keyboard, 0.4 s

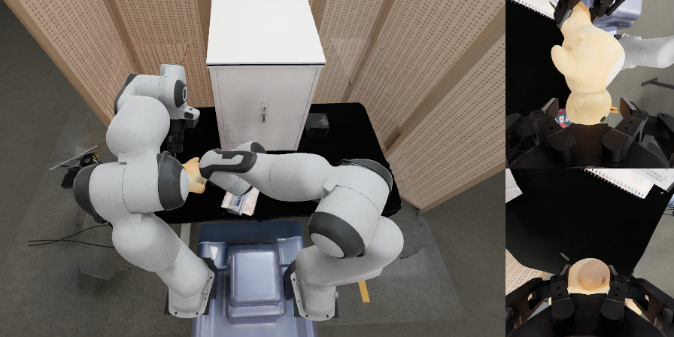R -159 914 515, -58 79 20, 3 27 -96, 50. L -282 828 546, -7 83 -55, -1 -55 -84, 85. Camera 1122, 2 86 51, 100 -2 0

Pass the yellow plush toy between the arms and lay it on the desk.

R> x40 L> d1 f1 s1
